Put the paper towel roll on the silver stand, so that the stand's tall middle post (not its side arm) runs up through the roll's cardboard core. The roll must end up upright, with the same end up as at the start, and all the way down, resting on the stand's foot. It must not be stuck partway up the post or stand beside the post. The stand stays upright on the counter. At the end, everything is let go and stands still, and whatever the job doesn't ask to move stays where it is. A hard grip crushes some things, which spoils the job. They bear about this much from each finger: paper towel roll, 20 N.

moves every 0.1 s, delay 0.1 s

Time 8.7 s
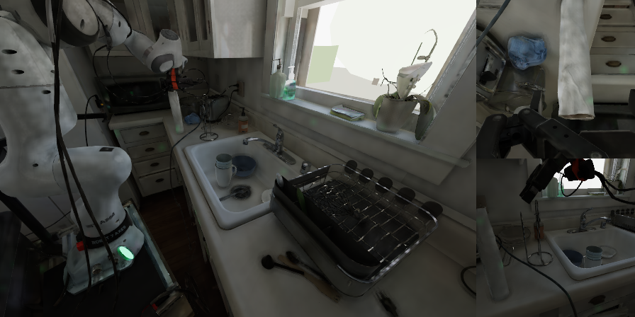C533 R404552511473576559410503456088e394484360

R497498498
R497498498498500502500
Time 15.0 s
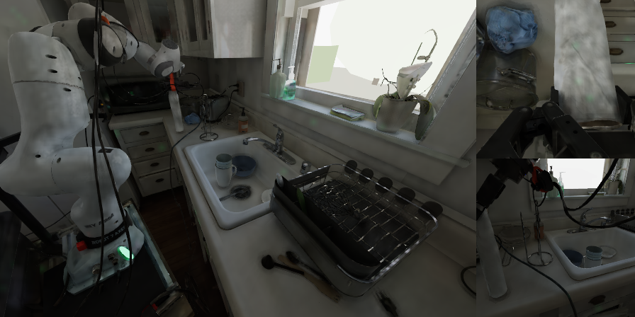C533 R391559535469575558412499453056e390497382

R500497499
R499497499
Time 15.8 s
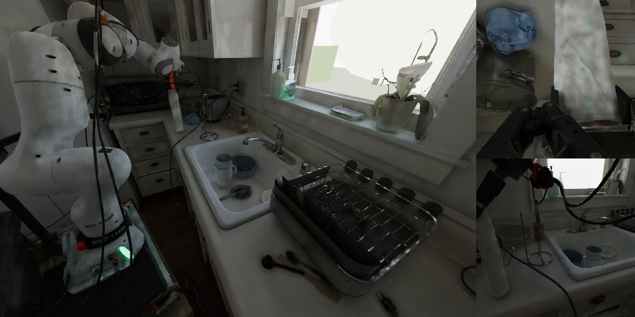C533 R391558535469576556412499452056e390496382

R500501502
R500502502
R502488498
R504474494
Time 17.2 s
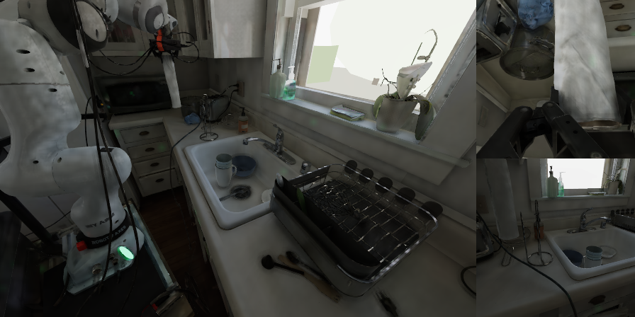C533 R398510522481577561405501469056e393487367

R517430478500510500500
R526433481500510501500
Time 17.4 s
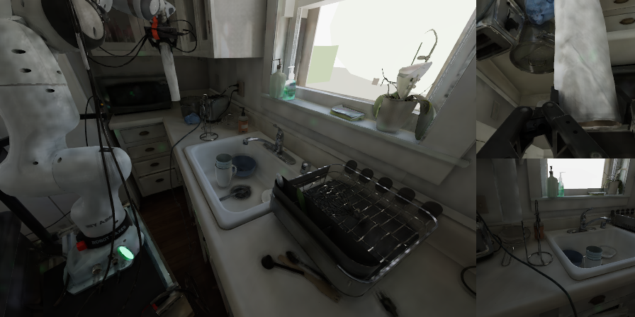C533 R400499518484576563403501474056e393486364

R536450488500509500500
R543466496501508500500
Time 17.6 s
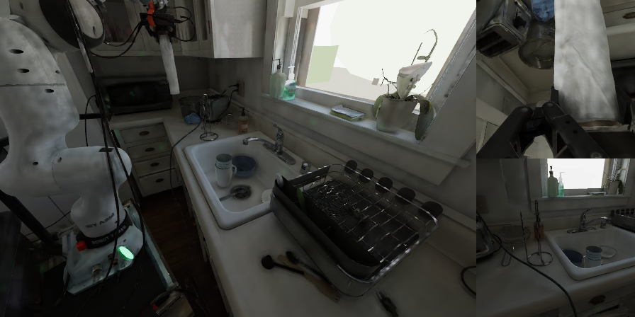C533 R404489514487576563402501479056e394486364

R547480503500507499500
R534491507500505499500
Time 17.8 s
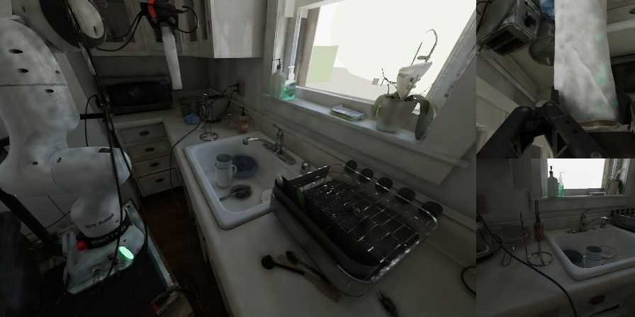C533 R411483512490576564401501484056e395486364

R533496510500504500500
R534498512501503501500
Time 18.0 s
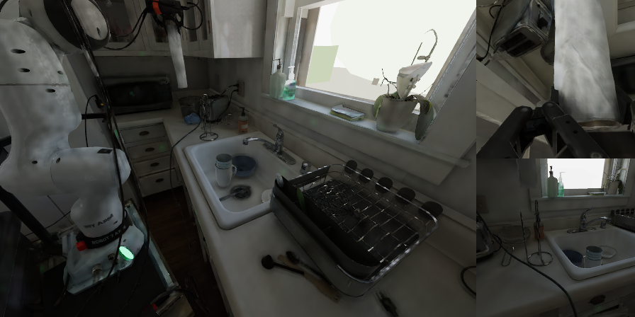C533 R417482512493577564401502488056e397487366

R540498512501503501500
R533498510
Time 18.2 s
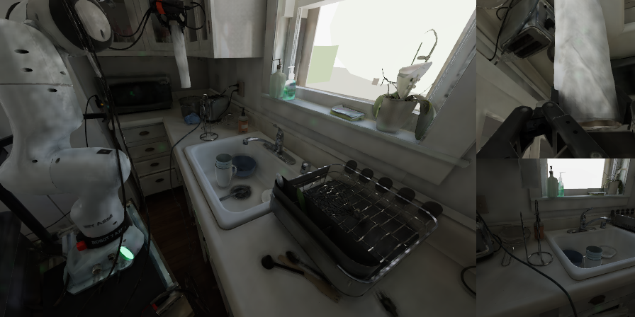C533 R422482513495577564400502490056e398488368

R535498510
R536498510502498500500
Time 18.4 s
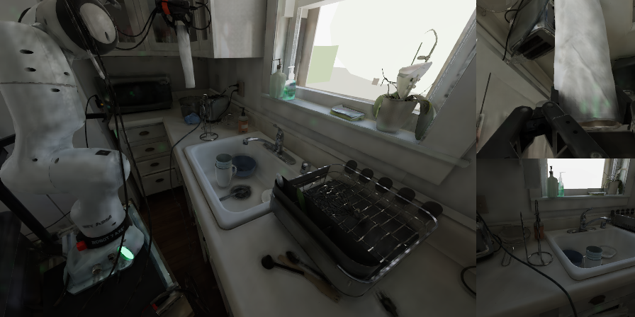C533 R429482513497577564400501494056e399489371

R538498510
R531498510502498500500
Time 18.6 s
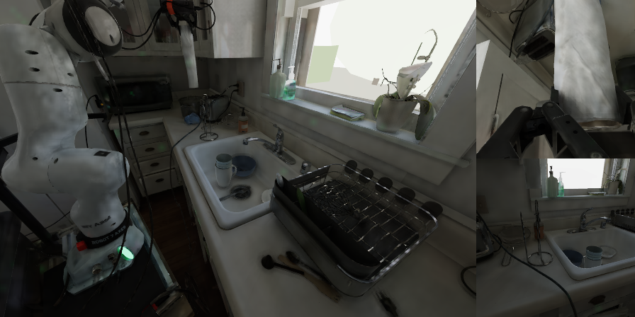C533 R434482514497577564400501494056e401491373

R525503510502497500500
R519506510502497499500
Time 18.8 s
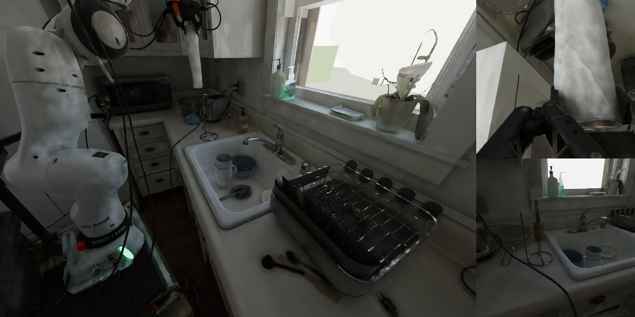C533 R440482514498577563400501496056e403493376

R516508509502496499500
R514507507502496500500
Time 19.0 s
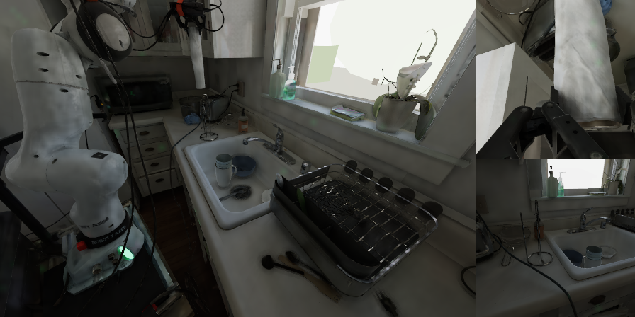C533 R443484515498578563400501496056e404494377

R510503506503496500500
R506503506503496500500
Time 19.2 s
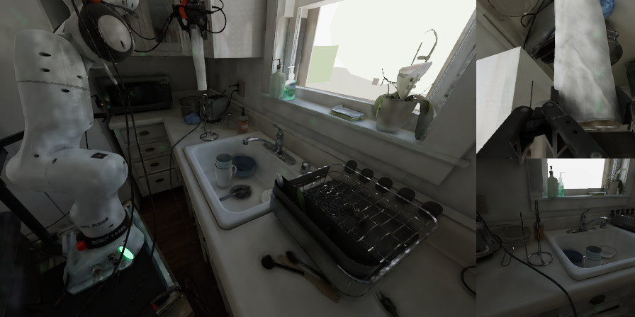C533 R445486515498578563400501496056e405494378

R503504506504496500500
R501506506504496501500
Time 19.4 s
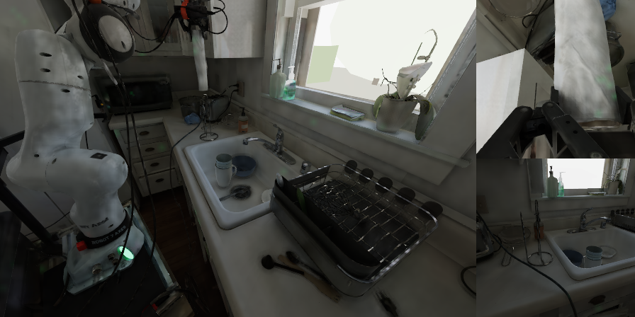C533 R446486515499578562400502496056e405495378

R501508505504496501500
R500509504503496501500
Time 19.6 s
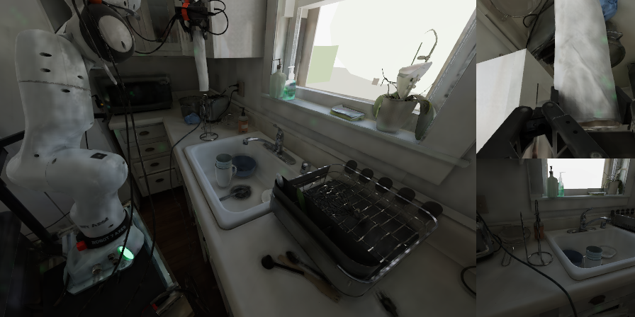C533 R447487515499578563400502496056e405495378

R498507502503496501500
R496503501504496501500
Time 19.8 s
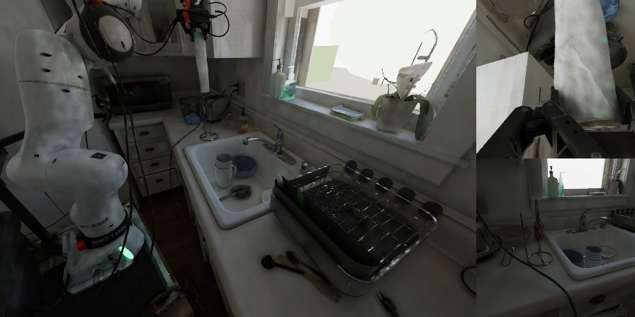C533 R447489516499578562400502496056e405494378

R495500501504496501500
R495499500504496501500
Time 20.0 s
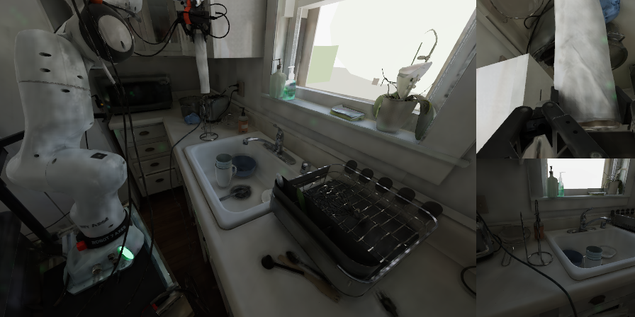C533 R448490516499578563400502496056e405494377

R495498499503496501500
R496498499503496501500
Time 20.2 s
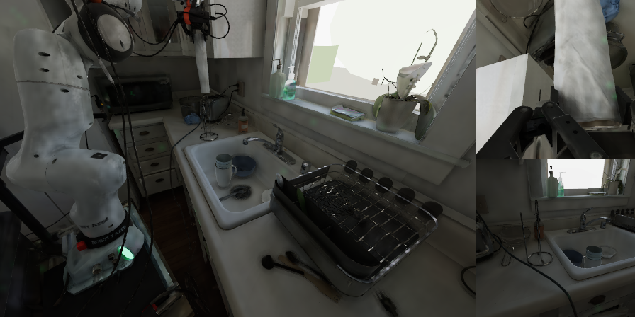C533 R447490516499578563400502496056e405494377

R495499499502496501500
R497502500502497501500
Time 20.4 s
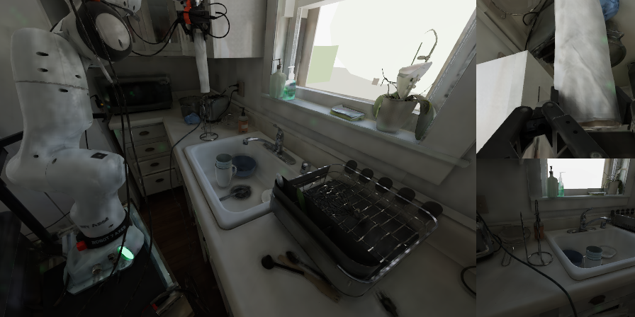C533 R447489516498577564400502494056e405493376

R498503501
R500503501
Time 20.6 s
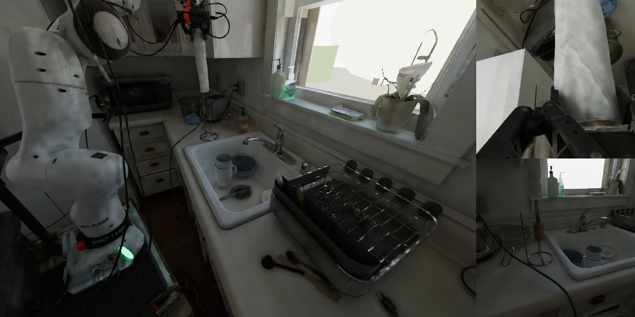C533 R446489516497576565400502492056e405493375

R500502500
hold
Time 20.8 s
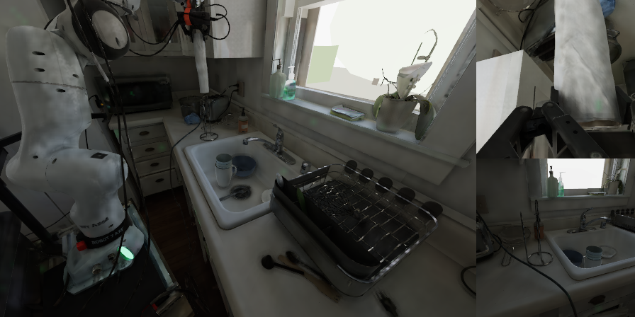C533 R446490516496576565400502492056e404492374

hold
hold
